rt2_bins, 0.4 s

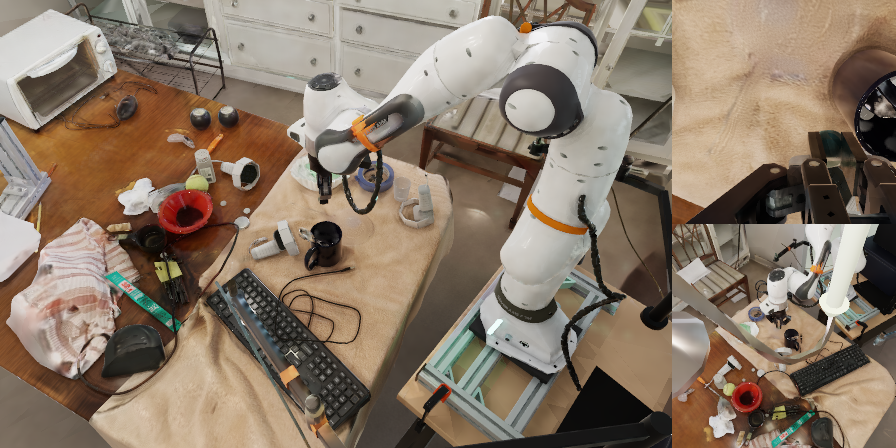R 511 101 154, 1 3 -100, -74 68 2, 17. Camera -86 720 1139, 41 -46 -79, -75 -67 0

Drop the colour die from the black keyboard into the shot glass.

0 119 92 120 125 128 116 255
